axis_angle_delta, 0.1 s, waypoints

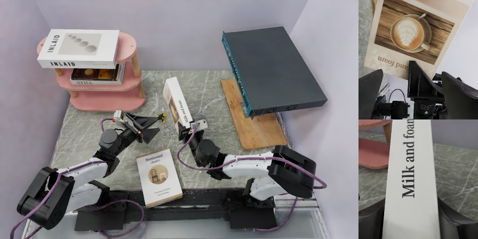R 267 -34 214, 95 32 5, 32 -95 -3, 41. L 258 87 211, 72 -69 -1, 1 0 100, 84. Camera -179 8 966, 52 -2 -85, -2 -100 2

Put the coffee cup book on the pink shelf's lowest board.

right position: 0.2 0.1 -0.6; rotation: -0.96 -0.28 -0.05 27.9; gripper: 3.1
left position: -0.2 -0.5 0.3; rotation: 0.02 -0.69 -0.72 1.8; gripper: 8.5
